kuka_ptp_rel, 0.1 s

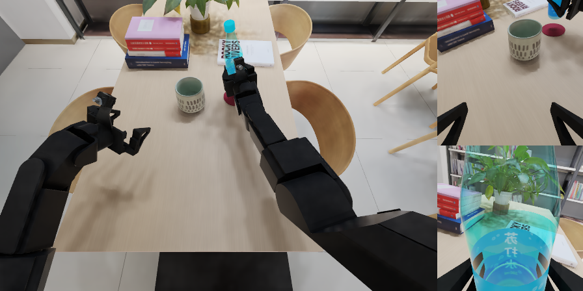R joints -33 -8 15 -45 8 -6 -13, 770 -28 121, 97 22 3, 21 -96 18, 56. L joints -2 -27 3 104 25 -26 -40, 534 262 128, 78 -35 -52, -48 -87 -12, 99. Torso joints 60. Base. Camera 217 26 558, 49 0 -87, 0 -100 0

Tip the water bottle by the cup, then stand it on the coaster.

R: PTP_REL {A1 0.08, A2 0.27, A3 0.51, A4 0.84, A5 -2.49, A6 0.82, A7 -1.56}
R: GRIP(15.3)
